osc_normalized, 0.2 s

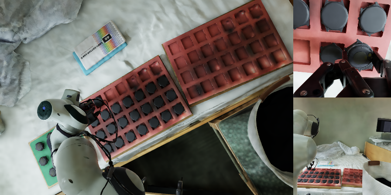R 509 -488 77, -1 -3 -100, 81 58 -3, 46. Camera -6 -457 1137, 20 -8 -98, -98 -2 -20

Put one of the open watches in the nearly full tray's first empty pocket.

[-0.199, -0.185, 0.004, 0.003, -0.003, -0.065, 0.87]
